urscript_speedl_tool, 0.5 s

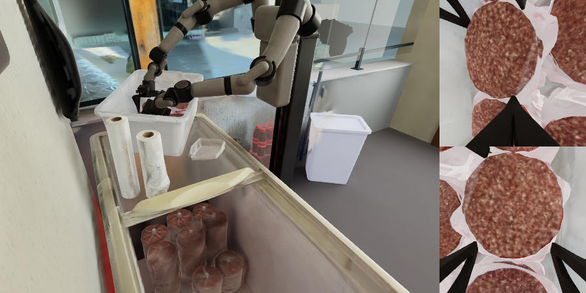R -327 451 1092, -3 91 -40, -100 -4 -2, 89. L -288 454 976, -46 80 39, 87 49 2, 0. Base. Camera 538, 0 51 86, 100 0 0

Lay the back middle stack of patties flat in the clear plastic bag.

speedl(in_tool([-0.004, 0.001, 0.025, 0.00, 0.00, 0.00]), a=5) # right
rq_move(2) # right
speedl(in_tool([-0.003, 0.004, 0.024, 0.00, 0.00, -0.01]), a=5) # left
rq_move(255) # left
set_base([0.000, 0.000, 0.000])
